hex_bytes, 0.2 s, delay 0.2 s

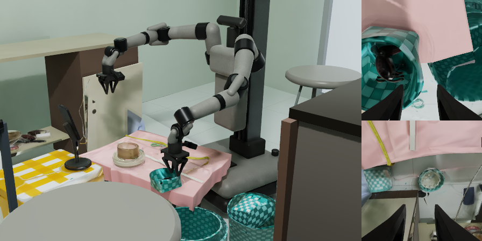R -349 553 1929, 0 100 0, -72 0 -69, 32. L -23 749 1454, 0 100 0, 71 0 -71, 37. Camera 832, 0 34 94, 100 0 0

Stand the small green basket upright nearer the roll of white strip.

800800800800800800A237EB7F38707FE7F07FD976
